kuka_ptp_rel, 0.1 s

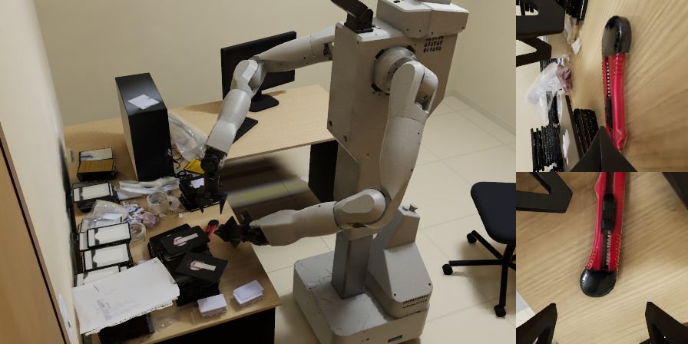R joints -66 -30 99 74 -51 -54 20, 621 -71 77, 7 13 -99, 88 -47 0, 70. L joints 36 34 -74 -70 -38 -13 -4, 629 21 44, 53 -74 -41, -34 26 -91, 0. Torso joints -199. Base. Head 0 50. Camera 1004 1486 1349, -29 -77 -56, -94 35 0

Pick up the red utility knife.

R: PTP_REL {A1 -0.08, A2 1.33, A3 1.65, A4 -2.29, A5 1.17, A6 0.88, A7 1.12}
R: GRIP(71.6)
L: PTP_REL {A1 0.09, A2 -0.40, A3 0.08, A4 1.03, A5 0.08, A6 -0.01, A7 0.00}
